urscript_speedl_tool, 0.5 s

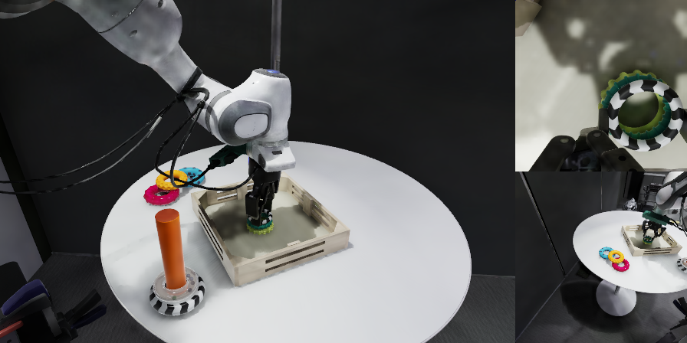R 14 495 679, -5 100 2, 44 0 90, 60. Camera 533, 0 48 88, 100 -1 0

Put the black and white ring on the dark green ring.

speedl(in_tool([0.003, 0.001, -0.004, 0.00, 0.01, 0.00]), a=5)
rq_move(34)
